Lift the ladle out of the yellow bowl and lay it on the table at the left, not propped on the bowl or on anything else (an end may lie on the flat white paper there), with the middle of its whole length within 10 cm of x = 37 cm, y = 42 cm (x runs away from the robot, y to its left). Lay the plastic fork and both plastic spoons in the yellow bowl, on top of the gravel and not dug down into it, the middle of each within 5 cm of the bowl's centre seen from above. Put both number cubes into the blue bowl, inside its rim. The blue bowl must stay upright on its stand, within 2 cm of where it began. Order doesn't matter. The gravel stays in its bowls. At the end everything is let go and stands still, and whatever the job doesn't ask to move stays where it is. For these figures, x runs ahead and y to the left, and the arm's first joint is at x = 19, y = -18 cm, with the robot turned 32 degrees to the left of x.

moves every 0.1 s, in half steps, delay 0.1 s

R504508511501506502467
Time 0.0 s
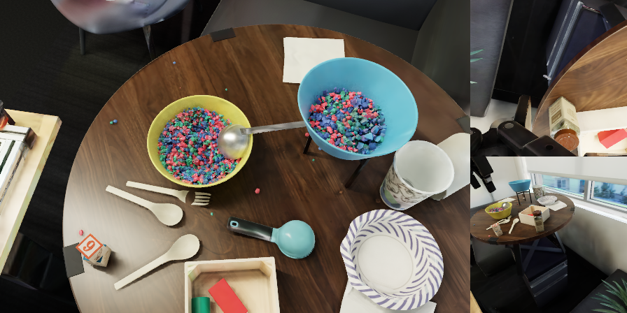C563 R432603242517599502506497600088e318538302

R508514525501510502467
R516528548499520504470
R524538568500528506479
R525534563499526504489
R526538567499530504500
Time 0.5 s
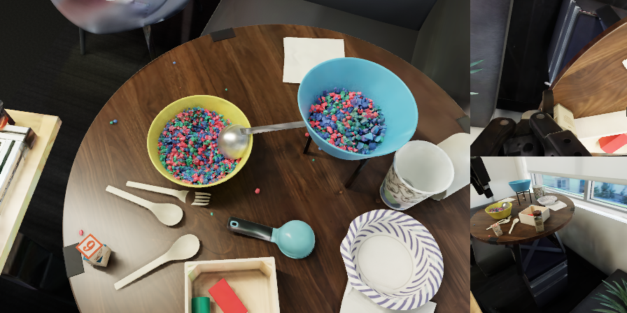C563 R433606246514599501512497599058e318537303

R526540567499534504500
R526540565501534504500
R527544569501534504500
R527546571501536504500
R526542565501534504500
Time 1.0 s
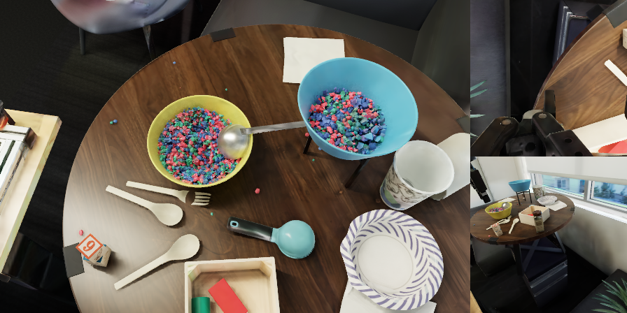C563 R437614261509600499531498595055e321536305

R527544569502536506500
R528546573502538506500
R526544567502534506500
R528552567501534504500
R527556563503532503500
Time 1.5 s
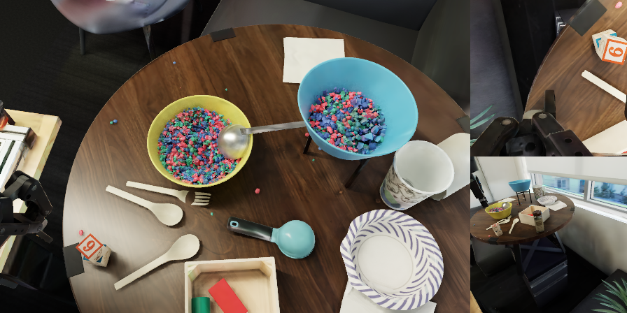C563 R441622275504600498549500587055e325535307

R526556559503530503500
R519544544503524503500
R516542530503518501500
R513540521502512499500
R509540516504510499500
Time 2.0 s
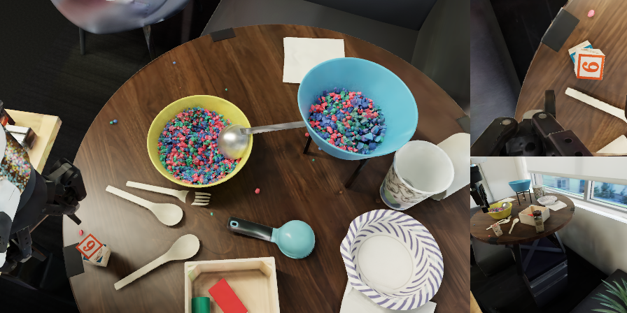C563 R444630283500600499560501580055e331532308

R507538516504508499500
R507532515501508497500
R509526514501508497500
R509522514501506497500
R507522515501506497500
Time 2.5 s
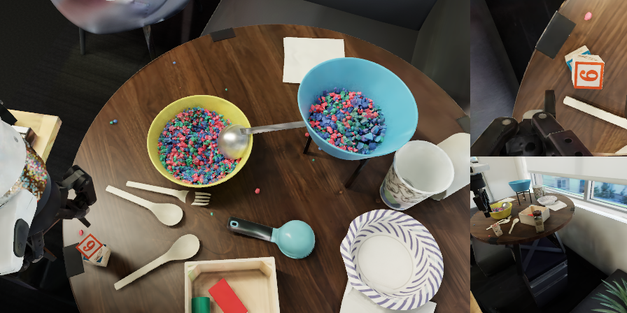C563 R445636284500600499563501578055e334531307

R507522515501506497500
R506520513501506497500
R506514513
R506508511
R506504511
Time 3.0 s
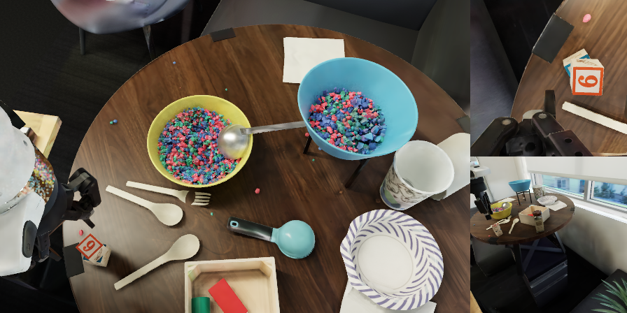C563 R445639285500600499563501577055e336531307

R506502511
R506502511
R504502507
R504500505
R501500502
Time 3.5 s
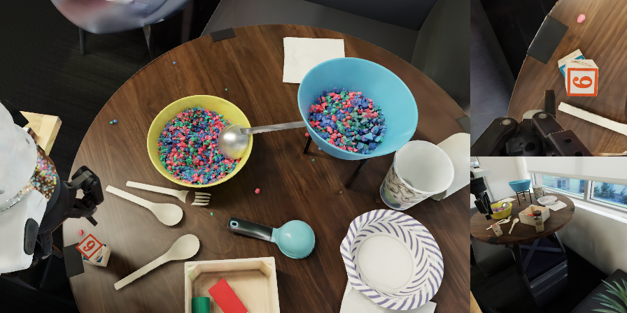C563 R446640286501600500565500576055e336531307

hold
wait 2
R502514499
R501528497
R503550497
R506566498
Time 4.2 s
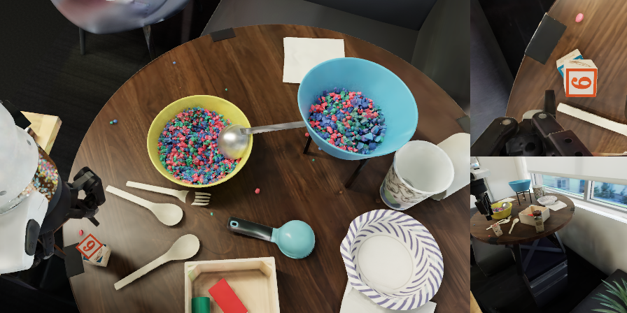C563 R446642286502600500565499576055e337531307

R506566498
R506560498
R504550499
R504544499
R503536497
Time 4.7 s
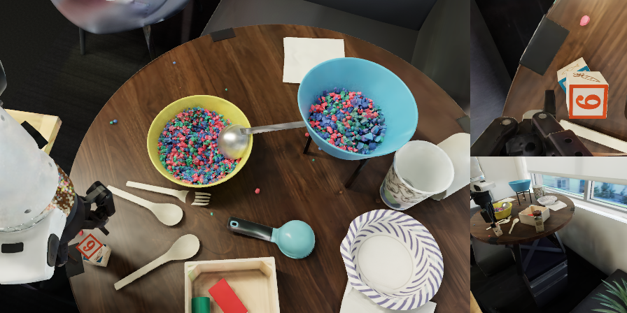C563 R447652286502600500565499576055e343529305

R501532497
R501522497
R501512497
R501506497501498502460
R501502497500498500460
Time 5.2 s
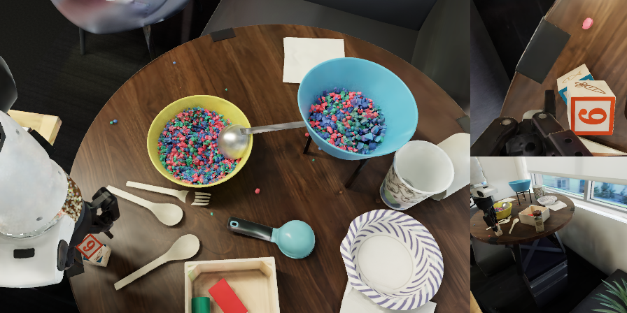C563 R447657286501600500565499576054e348529304

R501500496500498500460
R501500496500498500460
R501500496498498501466
R501500496498498501471
R501500496498498501471
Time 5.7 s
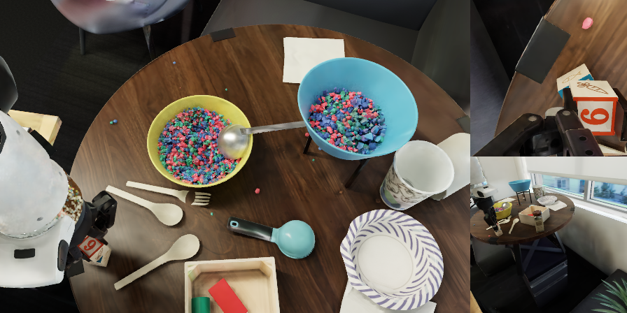C563 R447657286501600500565499576029e348529304

R501500496498498501471
hold
hold
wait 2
R506482498
R511464501
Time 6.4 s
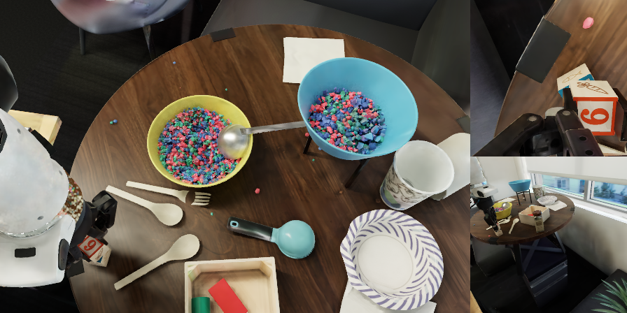C563 R447657286501600500565499576029e348529304

R527426510
R538394519503500501490
R562378536503500497490
R583376549503502495490
R586400558504504494490
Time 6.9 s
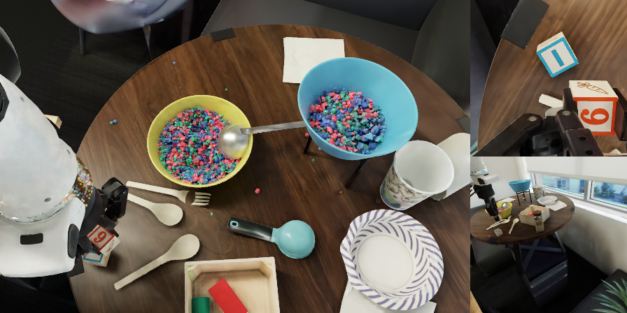C563 R455645287504600499563498578029e347529305

R582426566507506496490
R580450564508506498490
R557472553508506499490
R559474550509506501490
R565470550510506499490
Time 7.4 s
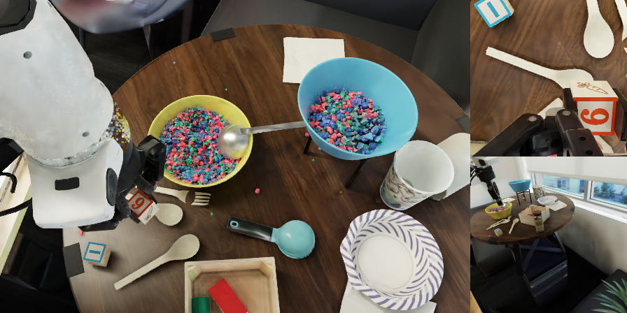C563 R470633294511599498562495578029e351528304

R577462555510506497490
R562468549508506498490
R565468552508506498490
R568468553508506498490
R577462555507506496490
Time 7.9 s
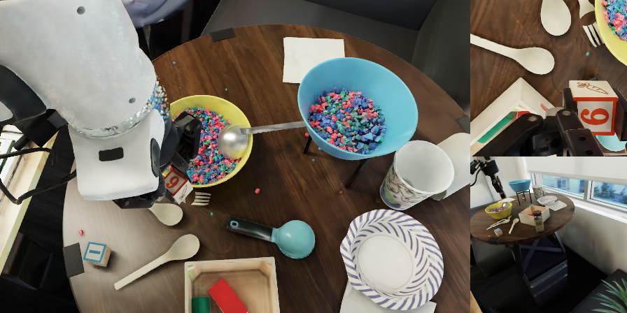C563 R481628299514599500562491578029e358528303

R563468545508504498490
R566468546505504496490
R569468545505504496490
R579464550504506494490
R564470542503506497490
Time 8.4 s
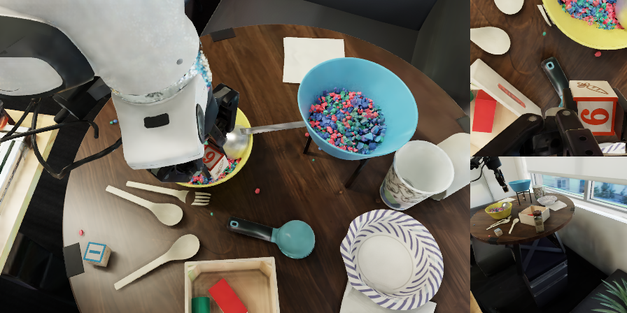C563 R494622307519598502562486578029e366529302

R571470542503504497490
R574470541503504497490
R584466546503504495490
R567474539503504497490
R570476540
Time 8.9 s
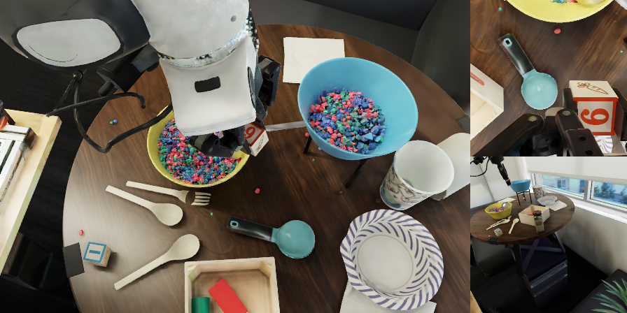C563 R506618312524597503561482577029e374530301

R576478540502504499490
R586476543502504499490
R567480539
R572486540503506503490
R576488538501506504490
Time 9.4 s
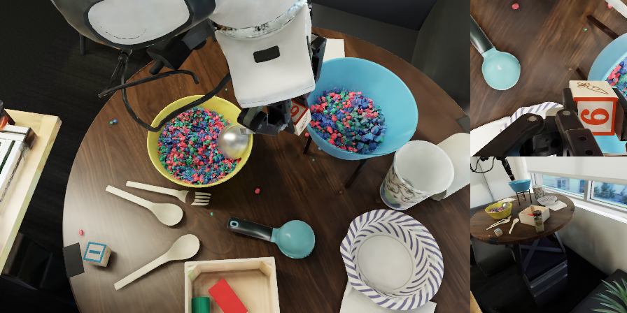C563 R520614318528596504559479578029e384533299

R585488542501506504490
R569490536502504506490
R573496537502504506490
R579500535500504506490
R584502538500504506490
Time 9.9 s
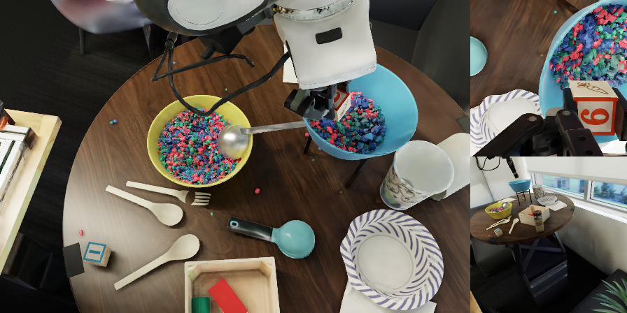C563 R534613323529595505559478577029e397539299

R571502536500506506490
R556518530500506506490
R541526522499506504490
R529530518497504505490
R522526516497504505490
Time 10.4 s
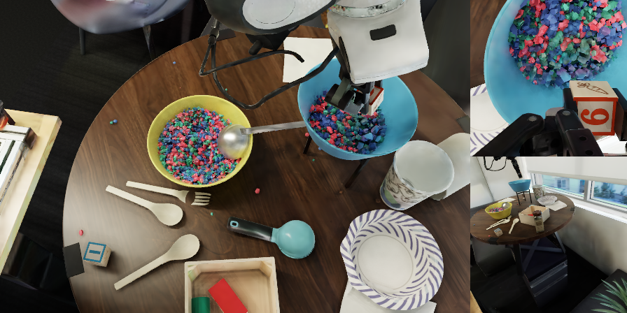C563 R545617327529596506560477577029e409547299

R518520515497504503490
R514514517497506503490
R511510515497506503490
R511508515499506503490
R511508513
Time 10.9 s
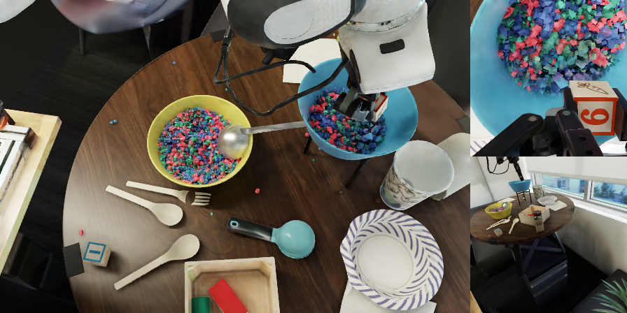C563 R548622328528596506560478577029e413551300

R510508511
R508504512
R504500513
R502496512
R502494512
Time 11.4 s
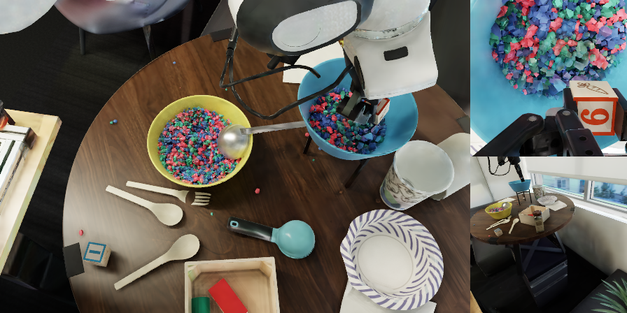C563 R549624328527596506560478577029e415553300

R501492510
R501494510
R499496511
R496498508
R496500501
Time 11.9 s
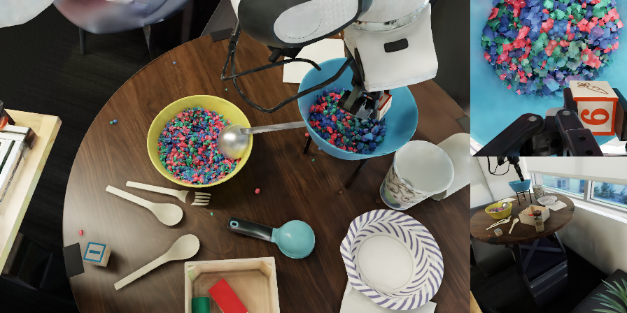C563 R550623330528596505561478576029e415553301

R496500495
R498500494
R499500496
hold
hold
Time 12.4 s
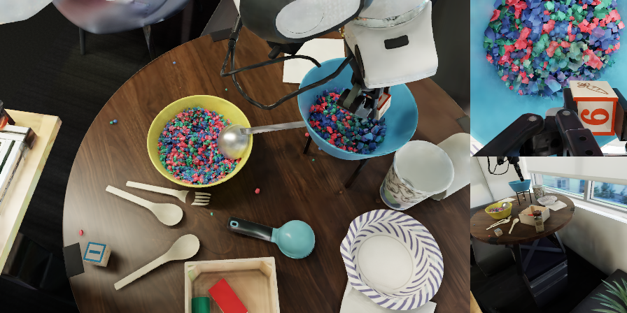C563 R550623330527596504562479575029e415553302

hold
R501512502
R501524504
R503534503
R504540505
R504538505
R506532504
R506520504
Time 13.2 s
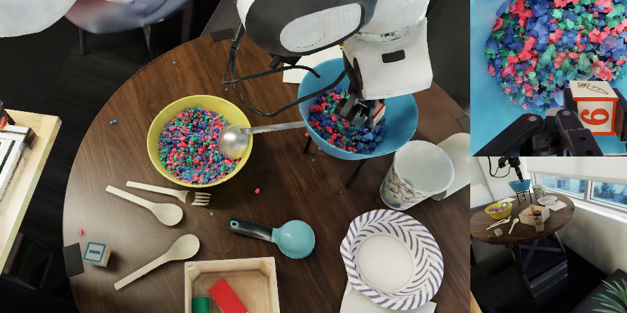C563 R550629330524597504563481576029e417555301

R504510505500498494490
R503504503500498494517
R503502503500498494517
R501502504500498494517
R501502504500500494510
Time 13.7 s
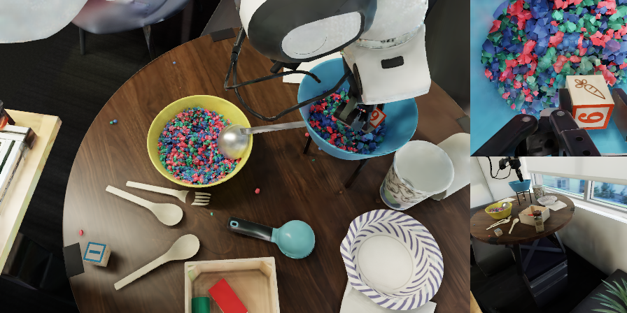C563 R550631330525597504562481576040e417556301

hold
R496500499
R492500496
R492500496
R492500496
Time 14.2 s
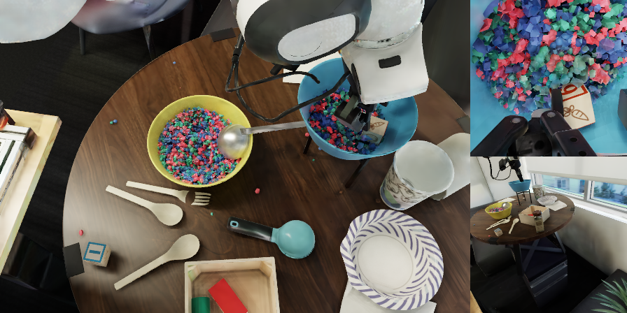C563 R551631331527596505561479576046e417555302

R495500497
hold
hold
R498480501
R493462498
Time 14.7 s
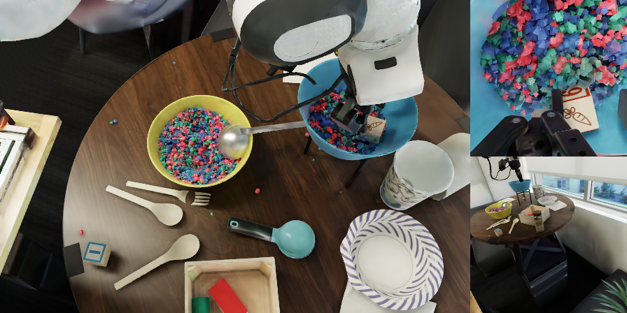C563 R550631330527596504562479576046e416554301

R476424491500498500500
R458394486501496502500
R427406477500492506500
R405430472501488510500
R389460469500482513500
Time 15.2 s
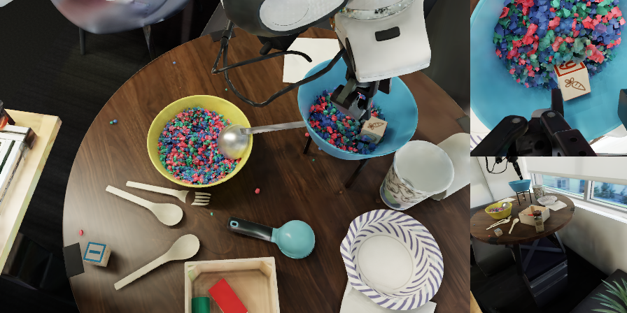C563 R547618328529596503562479576046e411549301

R408484475502484512500
R405498479502482512500
R401502480502480512500
R394502480502478512500
R415498486503482510500
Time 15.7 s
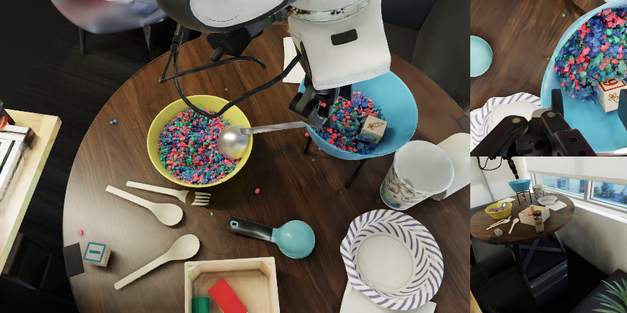C563 R532616322524597503558483580046e399540300

R413498484502482508509
R410500483502480508509
R403506479502478508506
R423502483504480505500
R422504481503480503500
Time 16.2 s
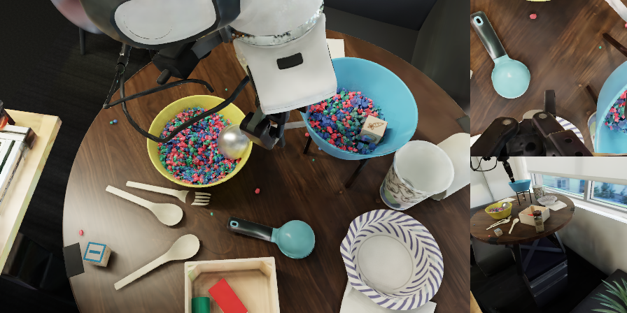C563 R516618317518598504553487584055e387534299

R424508479503480503500
R416512475501478504500
R434508479503482503500
R434508478503482501500
R432510478503480501500
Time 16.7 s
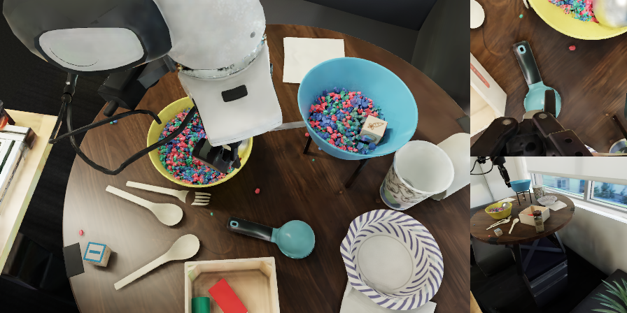C563 R502621311513599504547490588055e377531300

R424514472503478501500
R439508482503480501500
R436508479503480501500
R434508479503480501500
R426512474501478502500
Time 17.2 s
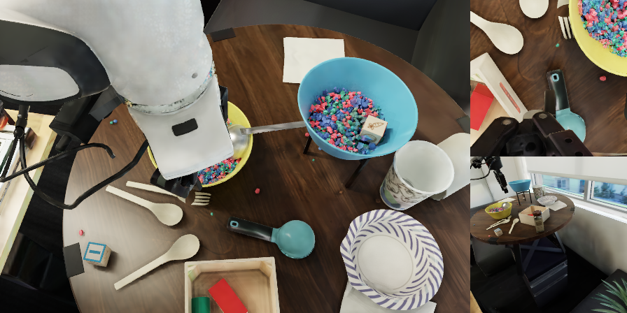C563 R489625305509599504541493591055e367529301

R443506481502482499500
R441506479502480499500
R438506478502480499500
R428510473501478502500
R445506480500482500500
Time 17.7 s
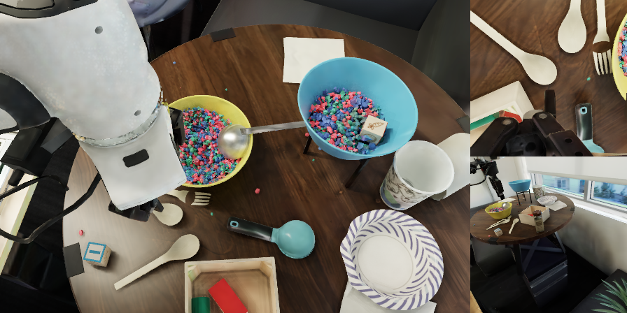C563 R476629299506600503534495594055e358528302

R443506479500480500500
R439506476500480500500
R431510468500478500500
R447504473500480500500
R444508472497480499500
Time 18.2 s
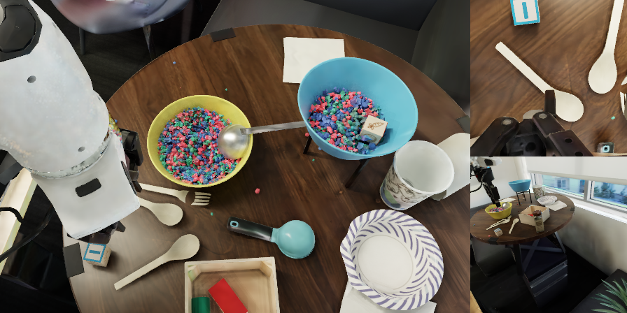C563 R462634293502600503527497596055e349528302

R444512470496480499500
R441518467496478499500
R452512469496480499500
R469518475495484497500
R486520482497486497500
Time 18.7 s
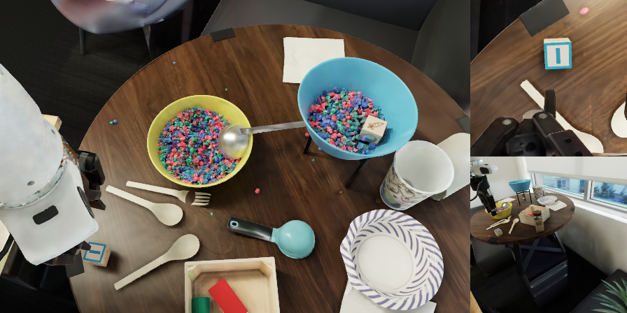C563 R450639288500600503520498598055e341530303

R495524485497486497500
R499522485497488497500
R504518486497488497500
R508512485497490497500
R510508486497490499500
